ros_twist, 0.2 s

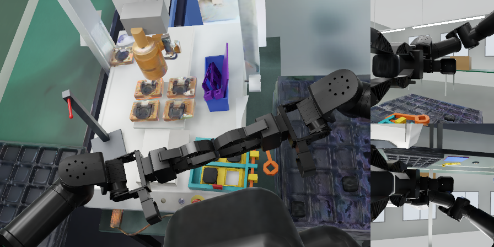R 366 -46 176, 0 100 0, 0 0 100, 37. L 368 -24 176, 0 -100 0, 0 0 -100, 37. Camera -1 -9 967, 50 3 -86, -25 -95 -18

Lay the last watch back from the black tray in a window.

right_twist: {linear: {x: 0.004, y: -0.004, z: -0.005}, angular: {x: -0.01, y: 0.01, z: -0.02}}
right_gripper: {position: 0.000}
left_twist: {linear: {x: 0.000, y: 0.001, z: 0.002}, angular: {x: 0.00, y: 0.00, z: 0.00}}
left_gripper: {position: 0.000}
